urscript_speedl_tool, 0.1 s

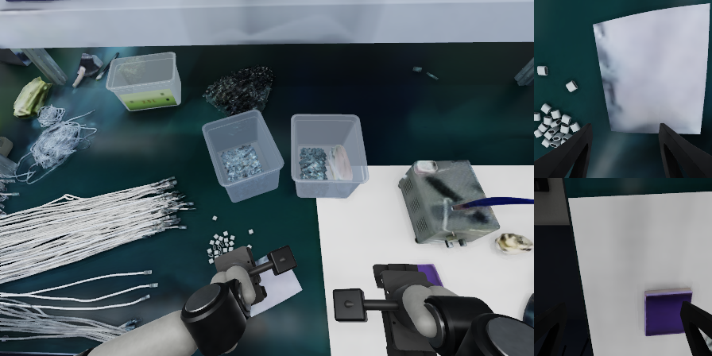R 189 520 25, -2 100 -5, 4 5 100, 89. L -59 603 105, 13 96 23, 36 17 -91, 53. Camera 669, -3 87 49, 100 3 0

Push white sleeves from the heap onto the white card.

speedl(in_tool([0.000, 0.000, 0.000, 0.00, 0.00, 0.00]), a=5) # right
rq_move(2) # right
speedl(in_tool([-0.085, -0.102, 0.021, -0.21, -0.21, -0.02]), a=5) # left
rq_move(106) # left
